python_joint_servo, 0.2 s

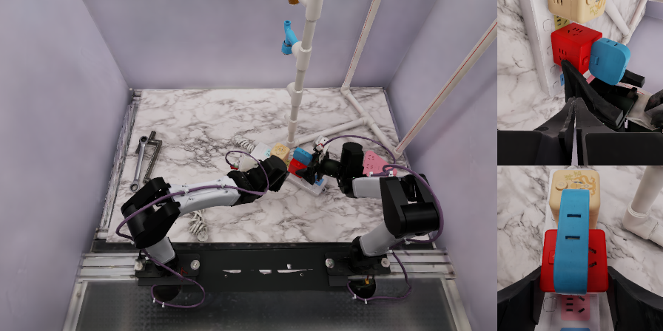R joints 6 90 27 35 -46 -21, 333 -156 76, 53 78 -32, 82 -57 -2, 60. L joints -60 96 60 -7 -23 -110, 267 -76 139, 68 -38 -63, 54 -32 78, 0. Camera -168 44 968, 49 0 -87, -1 -100 0
right.servo_j([0.096, 1.576, 0.477, 0.603, -0.806, -0.365])
right.gripper.move(0.060)
left.servo_j([-1.038, 1.668, 1.040, -0.126, -0.395, -1.913])
left.gripper.move(0.000)

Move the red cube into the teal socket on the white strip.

right.servo_j([0.096, 1.584, 0.477, 0.620, -0.810, -0.357])
right.gripper.move(0.082)
left.servo_j([-1.050, 1.625, 1.053, -0.184, -0.403, -1.922])
